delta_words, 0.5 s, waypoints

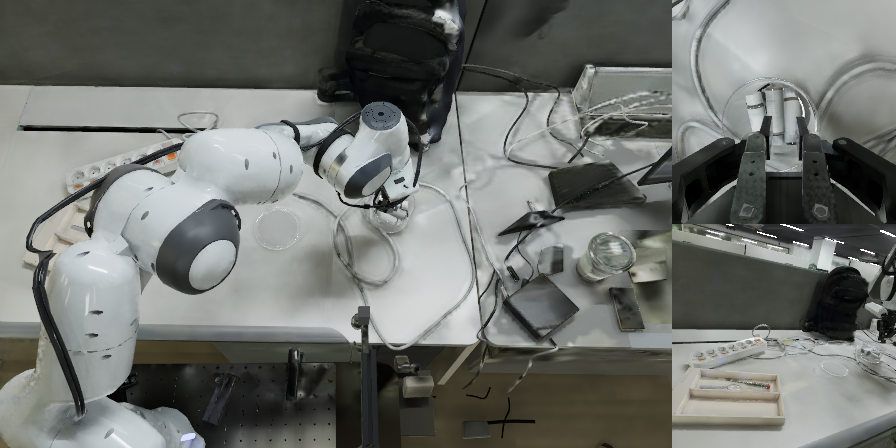R 149 1025 558, 19 98 3, -43 11 -90, 25. Camera 1150, 1 90 44, 100 -1 0

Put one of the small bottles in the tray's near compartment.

R right 11 down 34 away 12 ccw 1 open 1
